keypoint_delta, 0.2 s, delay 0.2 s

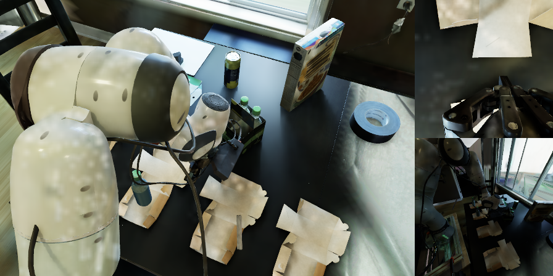R -46 929 502, -19 98 -8, -39 -15 -91, 0. Camera 955, 0 81 58, 100 0 0

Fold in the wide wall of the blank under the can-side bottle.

R481507515503501510499501502
